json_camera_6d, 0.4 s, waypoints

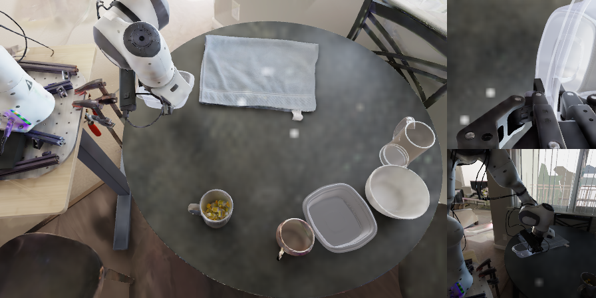R -164 -142 883, -2 20 98, -6 -98 20, 15. Camera 849, 0 -46 -89
{"arm": {"position": [-0.164, -0.142, 0.883], "rotation": [-0.998, 0.056, -0.035, -0.062, -0.977, 0.202], "gripper": 0.015}}

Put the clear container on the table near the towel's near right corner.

{"arm": {"position": [-0.186, -0.144, 0.955], "rotation": [-0.983, 0.160, -0.086, -0.151, -0.983, -0.102], "gripper": 0.015}}
